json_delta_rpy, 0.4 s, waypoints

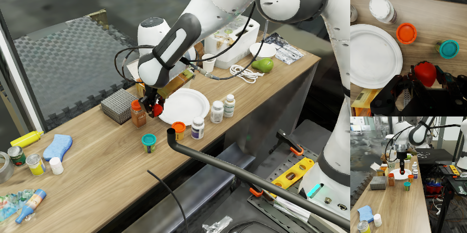R 570 166 116, -1 1 -100, -12 99 1, 39. Camera -88 680 912, 52 -48 -70, -68 -73 0

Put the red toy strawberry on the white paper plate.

{"arm": {"position": {"x": 46.6, "y": -80.7, "z": -37.9}, "rotation": {"roll": -0.9, "pitch": -0.3, "yaw": 32.3}, "grip": 0.00}}
